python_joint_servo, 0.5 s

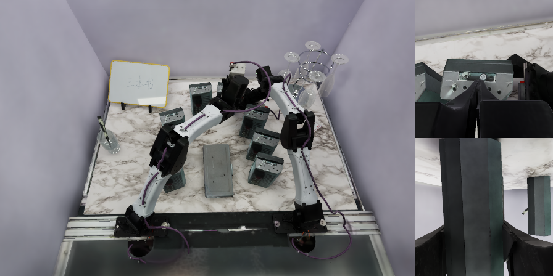R joints 10 150 138 -59 -40 119, 547 -73 92, 13 68 -72, -98 21 2, 59. L joints -42 133 117 -7 -35 -11, 536 -54 189, 95 -8 -31, -10 -99 -6, 3. Camera -146 61 940, 50 -1 -87, -2 -100 1
right.servo_j([0.168, 2.621, 2.412, -1.026, -0.703, 2.079])
right.gripper.move(0.059)
left.servo_j([-0.734, 2.315, 2.041, -0.125, -0.612, -0.189])
left.gripper.move(0.003)

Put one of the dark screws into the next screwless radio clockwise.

right.servo_j([0.168, 2.621, 2.412, -1.026, -0.702, 2.079])
right.gripper.move(0.048)
left.servo_j([-0.737, 2.340, 2.083, -0.047, -0.570, -0.177])
left.gripper.move(0.000)
